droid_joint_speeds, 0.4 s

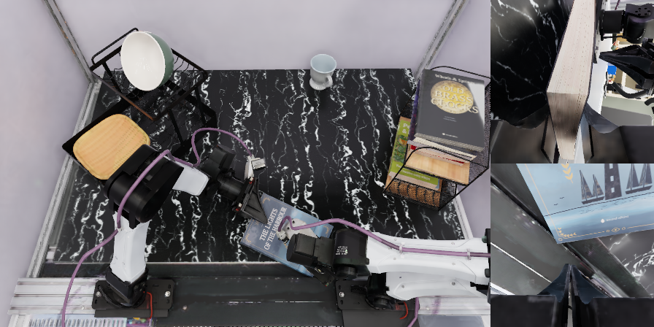R joints 77 59 34 -53 12 27, 52 -162 60, 25 14 -96, 74 -66 10, 1. L joints -35 117 51 13 68 -30, 193 -24 50, -33 -89 -30, -27 -21 94, 21. Camera -172 10 975, 50 1 -86, 1 -100 -1

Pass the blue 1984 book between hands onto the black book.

[0.06, 0.12, 0.29, -0.05, 0.42, -0.23, 0.87, 0.07, -0.19, 0.06, -0.38, 0.05, 0.14, 1.00]
